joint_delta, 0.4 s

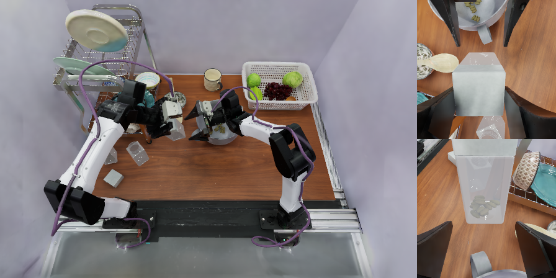R joints 32 111 72 17 -69 -33, 323 76 179, -21 97 -14, 95 24 20, 83. L joints -17 78 81 -58 32 55, 291 149 254, 31 -65 -70, -95 -23 -21, 57. Camera -160 5 965, 48 -1 -88, 0 -100 1

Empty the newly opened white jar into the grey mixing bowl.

R500500500499499500501 L500504500500499498460
